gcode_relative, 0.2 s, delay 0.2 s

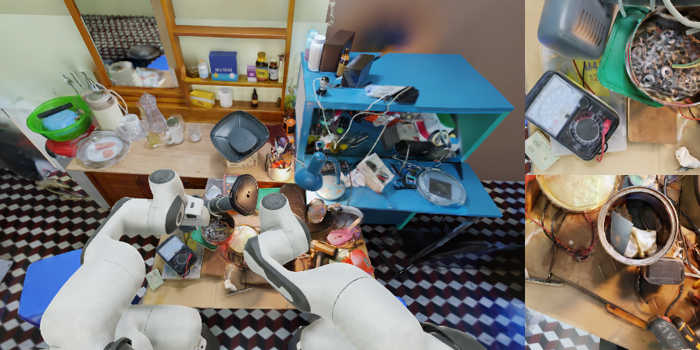R 258 -72 284, -6 -6 -100, 43 -90 3, 48. L 325 258 307, -2 1 -100, -1 -100 -1, 78. Camera -112 -23 1149, 63 0 -78, 2 -100 2

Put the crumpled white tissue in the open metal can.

T1 G91 G1 X-7.9 Y25.0 Z-14.0 A0.1 B0.2 C2.3 S46.0
